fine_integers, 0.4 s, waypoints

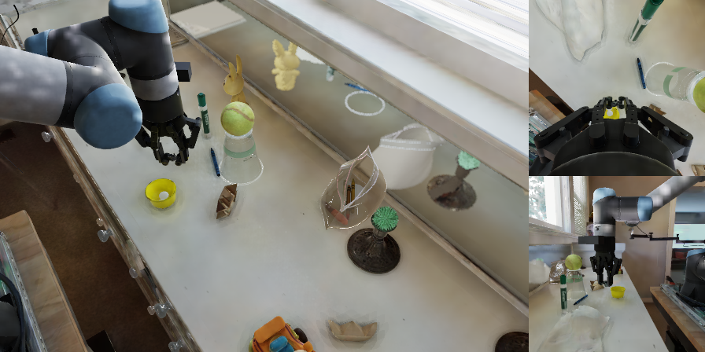R 423 97 79, 0 0 -100, 79 -62 0, 35. Camera 235 -464 629, 40 55 -74, 81 -59 0
42287,9722,7938,-28245,-13707,-43,3483

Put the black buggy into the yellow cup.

37188,6465,7628,-28249,-13646,13,0
